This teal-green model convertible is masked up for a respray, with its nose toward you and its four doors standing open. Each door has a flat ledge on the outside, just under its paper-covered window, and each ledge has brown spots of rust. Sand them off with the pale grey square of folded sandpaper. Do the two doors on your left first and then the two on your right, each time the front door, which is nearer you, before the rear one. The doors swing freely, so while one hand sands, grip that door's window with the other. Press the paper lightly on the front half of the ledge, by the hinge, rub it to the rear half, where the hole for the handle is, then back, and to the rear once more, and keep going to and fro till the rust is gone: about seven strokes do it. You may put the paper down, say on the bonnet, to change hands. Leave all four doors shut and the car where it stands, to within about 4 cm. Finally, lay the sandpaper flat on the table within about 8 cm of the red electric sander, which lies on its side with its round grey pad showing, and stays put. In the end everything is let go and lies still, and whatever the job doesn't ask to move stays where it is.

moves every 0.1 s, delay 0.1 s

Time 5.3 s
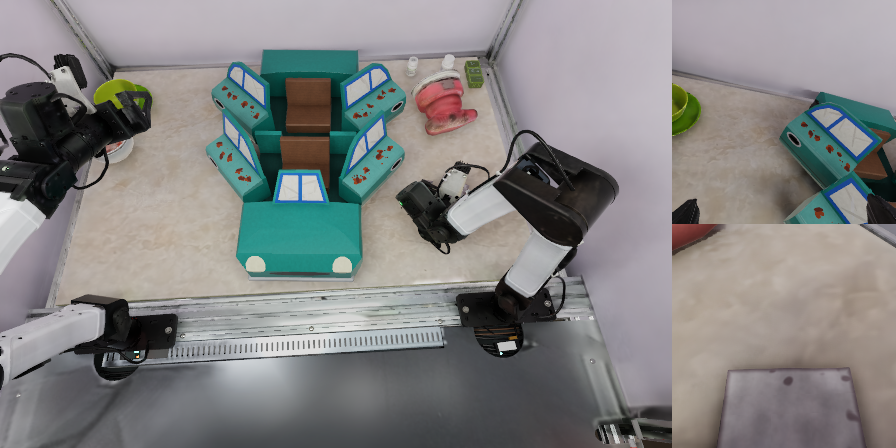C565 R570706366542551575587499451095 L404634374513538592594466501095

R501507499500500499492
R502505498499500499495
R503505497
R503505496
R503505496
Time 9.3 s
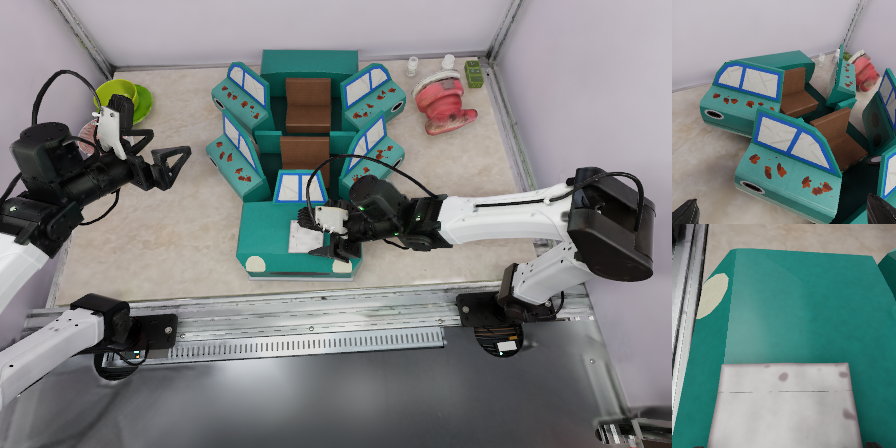C565 R484677324417555509502488599069 L428640352559534573580488441095

R489507497504499505490 L549514455510539513500
R495506498503499504490 L549514456510539513500
R497505497502500502490 L548515457509539513500
R498504497501500500527 L547512458510539512500
R498504497501500500527 L546506457511539511500
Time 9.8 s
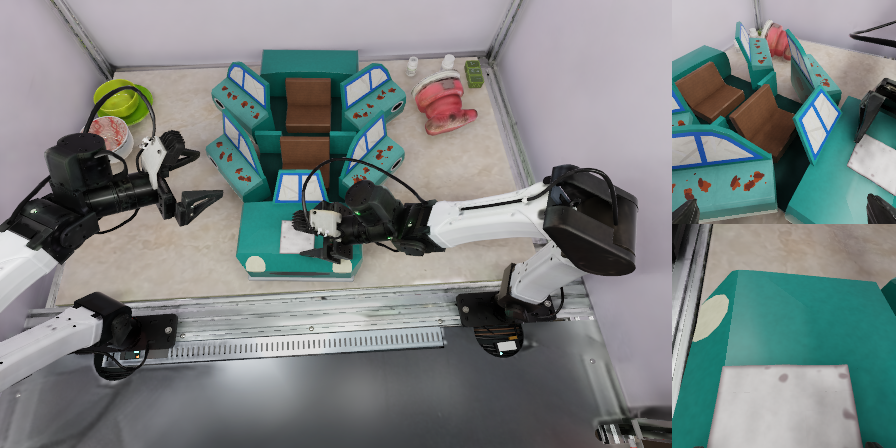C565 R481677324414550509501485599073 L446647338580541543546503411095

R503491498500500499521 L547497460514538508500
R509479502 L548491463515537506500
R519466503 L546502473513528503500
R528454506 L543514481510521501500
R537441510502503503500 L534533485504513501500
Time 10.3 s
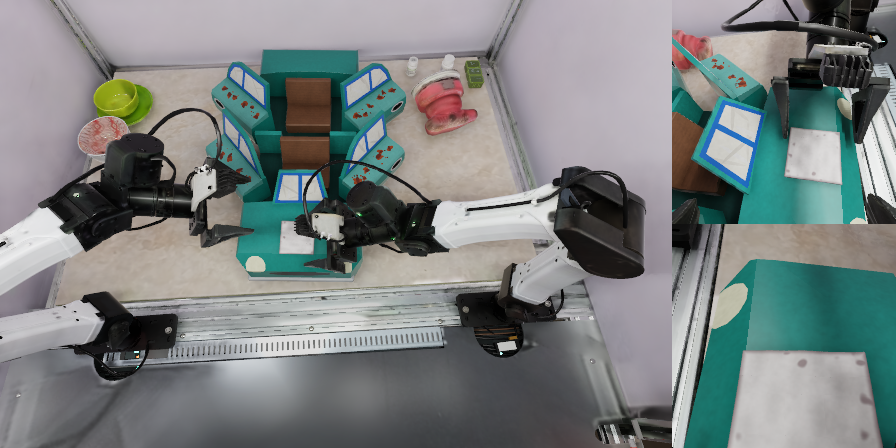C565 R487677322418556506500488599094 L463652325587548513507514401095

R540429512504501507500 L528550487500508502500
R526439508505500508500 L517539492500504502500
R511455504505498507500 L511517498
R497469500505497506500 L508492505504500496500
R492472500505497507500 L507487505504500495500
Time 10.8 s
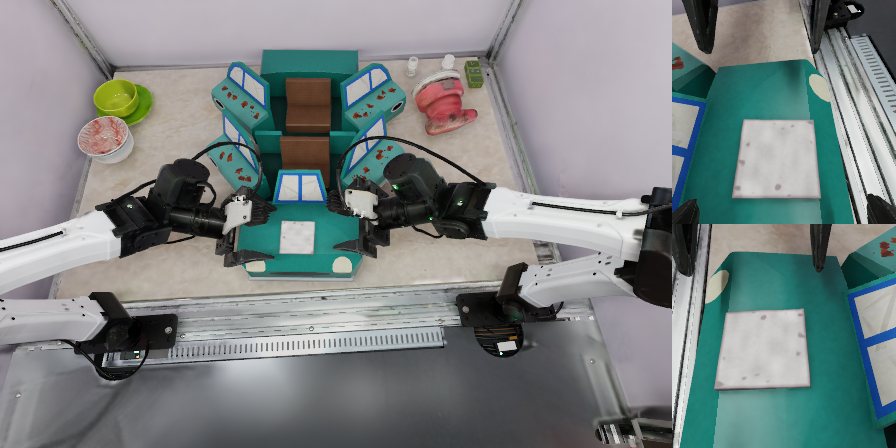C565 R499667325419558508503490600094 L469667321585553505499511401095

R489469503506498509500 L505490503503500496500
R488466504507499510500 L504491502502501497500
R488468505507499510500 L503492501502501498500
R491474504506499509500 L502494500
R494481502504500507500 L502495500
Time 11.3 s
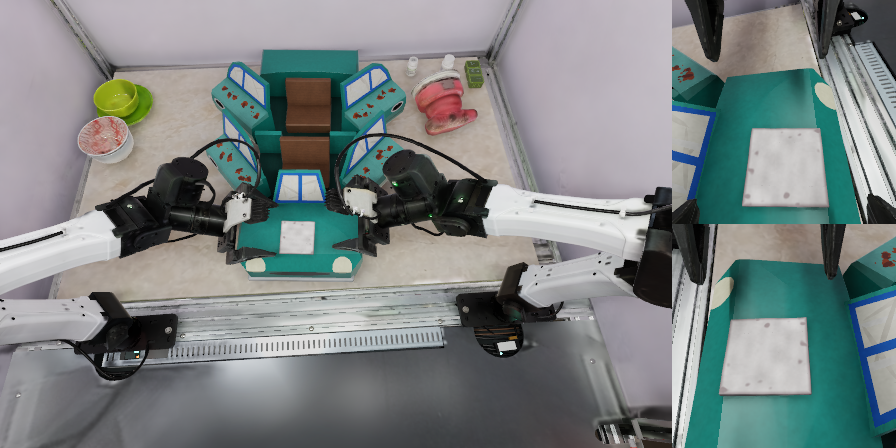C565 R497662326417555508502488599094 L470666322586551506500513401095

R497488500503500504500 L502495500
R499492499 L502495500
R500496500 L502495500
L502496500
R501501502 L501498499
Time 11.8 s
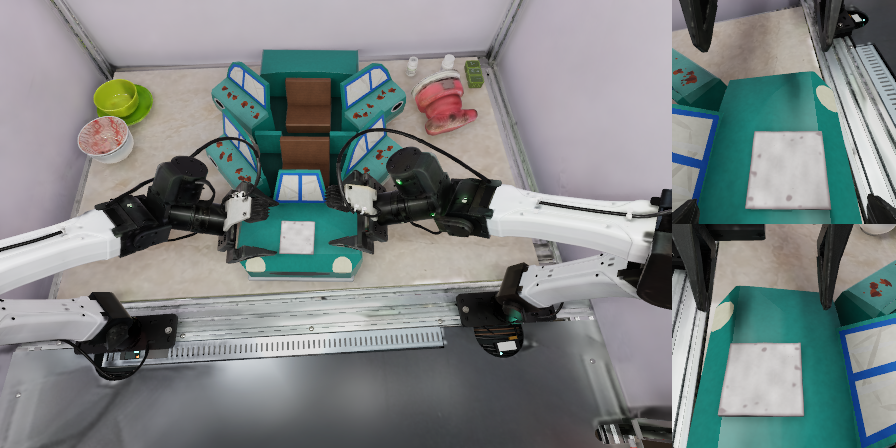C565 R497659326414551509501485599094 L470665322586551507500513401095

R501502502
R501502502
R501502501
R501502501
R501502501
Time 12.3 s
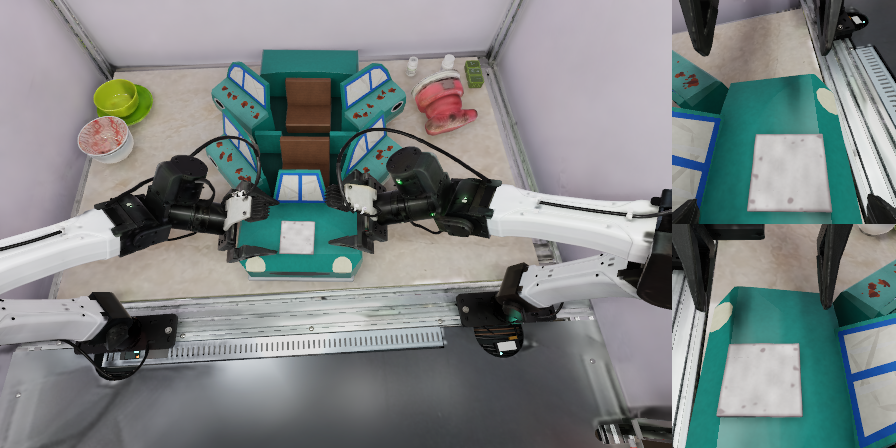C565 R497658326414551509502485599094 L470665322586550507500514401095

R500502500
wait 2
R500502500
R500502500 L513505502501500498500
R500502500 L527509504503500496500
R500502500 L528517504502501497500
R501503500 L522522507502499498500
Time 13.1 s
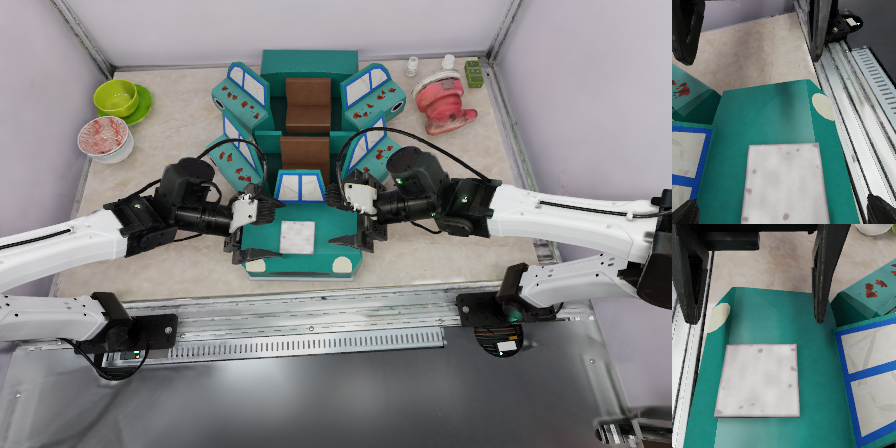C565 R496658326414551510502485599094 L476668321587550503495514401095

R501503499 L508524509500497500500
R501503499 L500528507499496501500
R500502499 L496526504498496503500
R500502500 L494522503498496503500
L496513504499496502500
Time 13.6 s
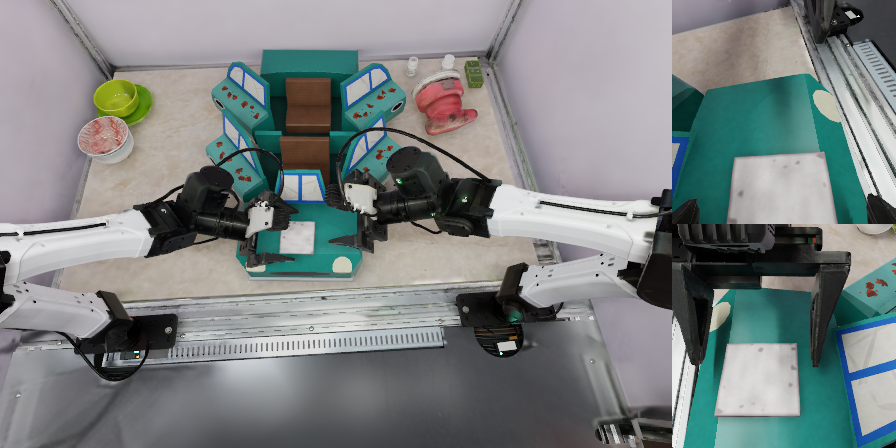C565 R497658326415551510502485599094 L478674322587550502494515401095

L496511504499496501500
L495512503499496502500
L495512503498496502500
L495512503498496503500
L497508503499497502500
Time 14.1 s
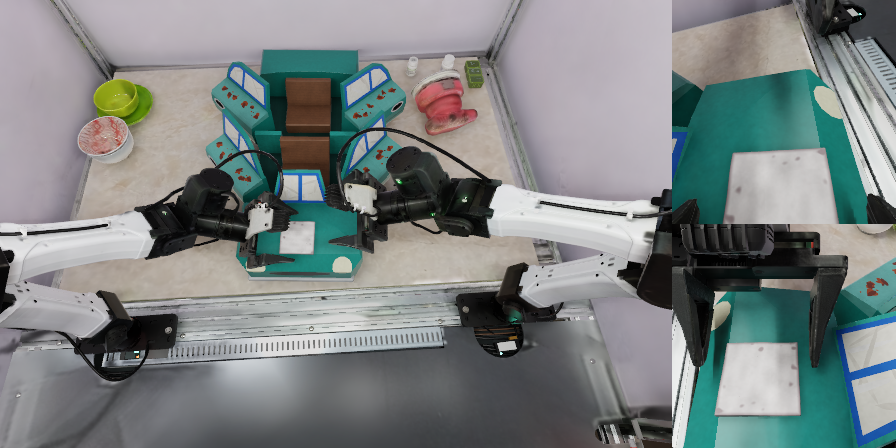C565 R497658326415551510502485599094 L478675322587550503495514401095

L498504503
L499501502
hold
hold
hold
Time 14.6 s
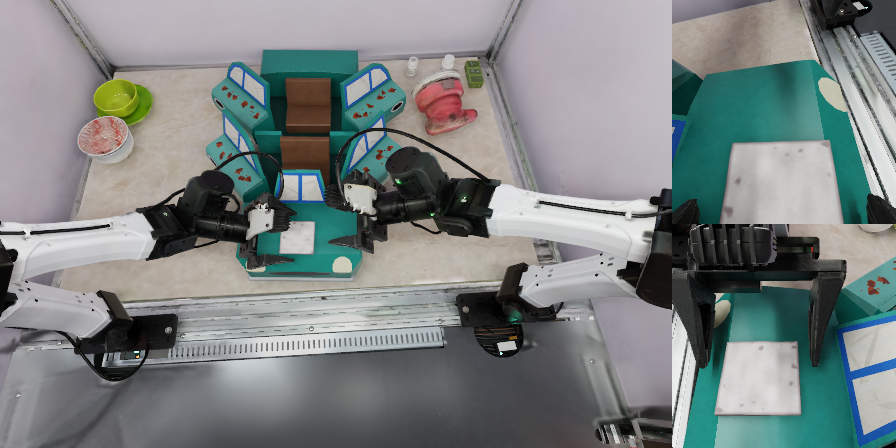C565 R497659326415551510502485599094 L477677322586551505497514401095

L500504500
L500508501
L500508501500500500493
L500506500500500500493
L499505499499500501495
L498505499
L498505499
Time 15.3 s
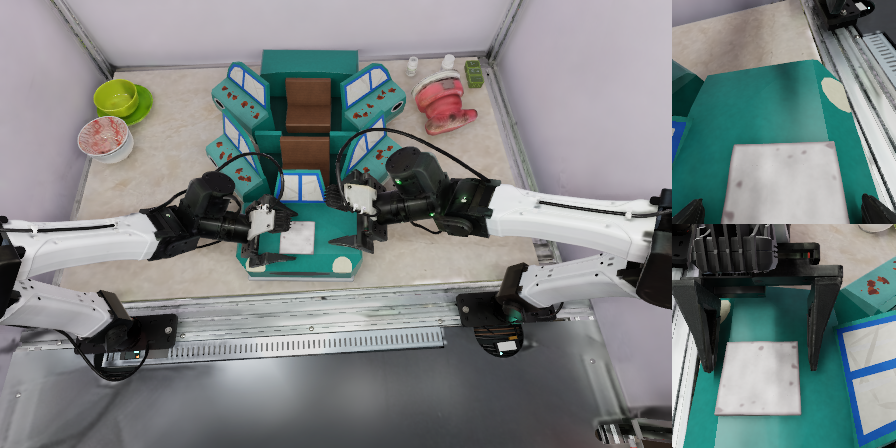C565 R497659326415551510502485599094 L478677323587550505497515401089

L498505499
L498505498498500501469
L498505498498500501469
L497505498498501501480
L497505498498501502489
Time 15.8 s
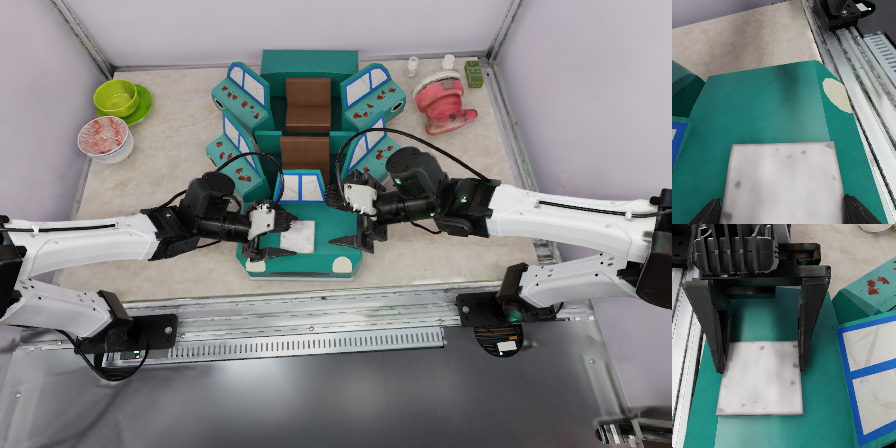C565 R497659326415551510502485599094 L478677323587549506498516401069

L497505498498501502489
L497505498498500502489
R485488522494511502492 L493481495498502502490
R469477545488523504492 L488457493498502502490
R457470560485529505486 L478444497499500500490
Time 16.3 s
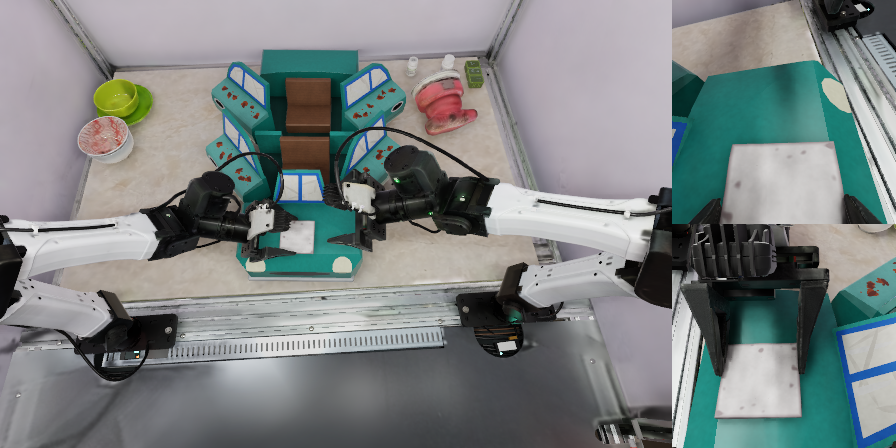C565 R492656329415551511506488599087 L476677322585552504497512401069

R456472566485532505491 L472435502501498496490
R461476565484533503486 L458451507501492494490
R463478565484533502491 L445471507498488495490
R463480564484533503485 L437481514499485494490
R465484564485533503491 L435486519499483493490
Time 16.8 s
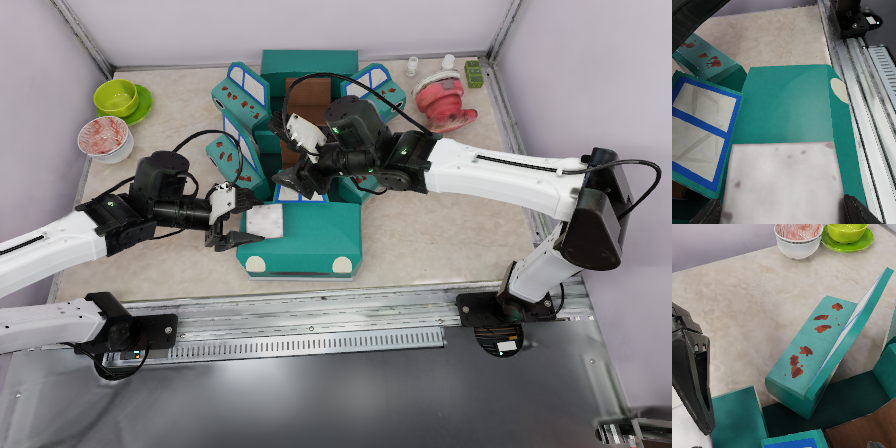C565 R470643352418548531538505592067 L458664327585551516514508401069

R466499564485533503492 L439485534501478491490
R466510565485533502500 L443485544503475491490
R468528563485532501500 L449494552502473492490
R469539561485531500500 L455501558502471493490
R476543551487526499500 L471510551501479494490
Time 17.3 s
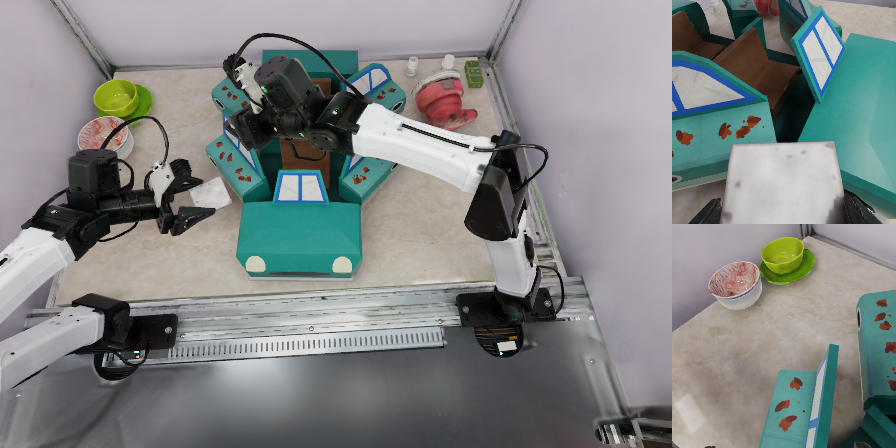C565 R449643374428550549564521574059 L432666343575548546552500415069

R480539542490521499500 L482516545500485496490
R490534527494513498500 L492504533504492498490
R496526518497508498500 L497491524509495499490
R504530511497505495500 L500480517512498499490
R505529511498505495500 L501478514512498499490
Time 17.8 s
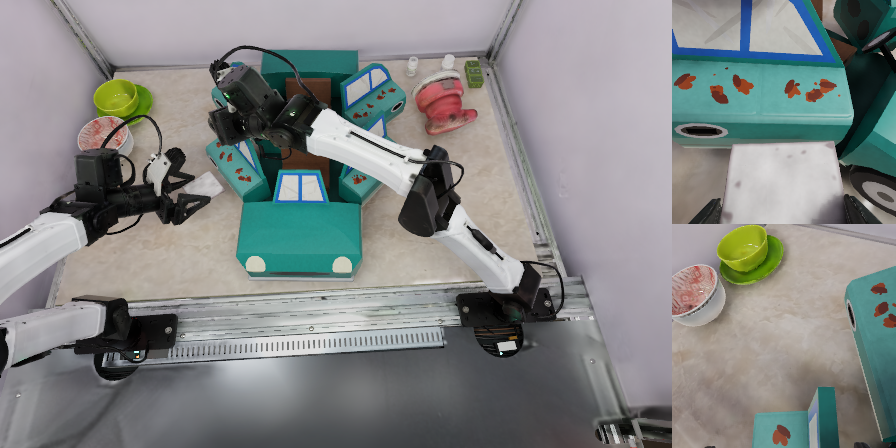C565 R440657383435555552573525564059 L427675352570551550562491422069

R505522510499505496500 L501480511511499499490
R506516509499505497500 L500481511510499500490
R506508508500505498500 L501483509509499500490
R506501508501505500500 L501486507507500500490
R506499508501505500500 L501489505505500500490
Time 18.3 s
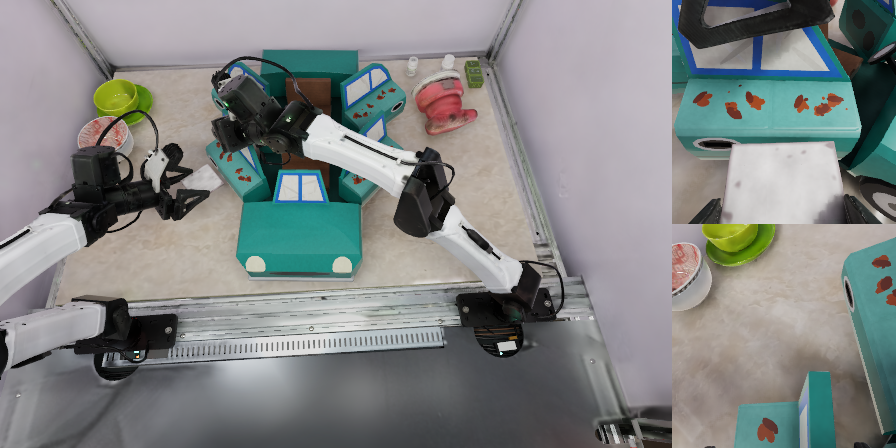C565 R440663383437558551573524563059 L427672354569548554563496423069

R506499509501505500500 L500493503
R506499508501504500500 L501495502
R504499506501503500500 L501496501
R503500504 L501497501
L501497501
